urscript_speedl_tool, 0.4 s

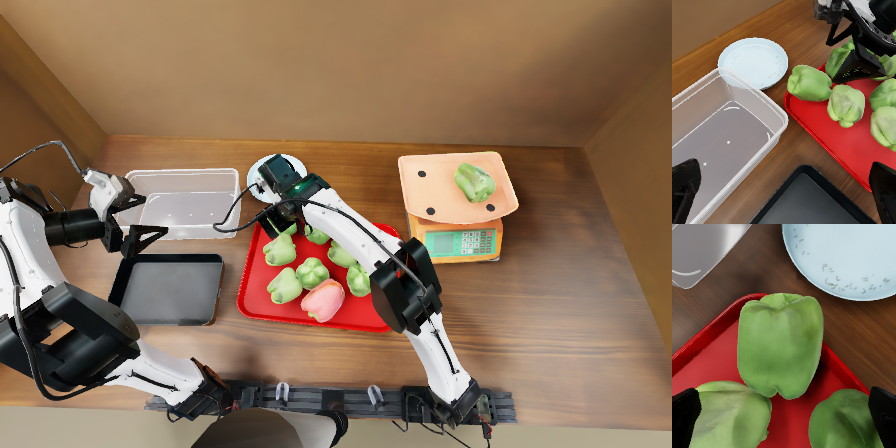R -133 718 419, -31 89 35, 75 0 67, 93. L -377 573 333, 61 59 53, 67 -3 -75, 96. Camera 845, 0 88 48, 100 0 0

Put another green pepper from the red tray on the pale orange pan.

speedl(in_tool([0.001, -0.002, 0.090, 0.01, -0.12, 0.01]), a=5) # right
rq_move(6) # right
speedl(in_tool([0.000, 0.000, 0.000, 0.00, 0.00, 0.00]), a=5) # left
rq_move(0) # left
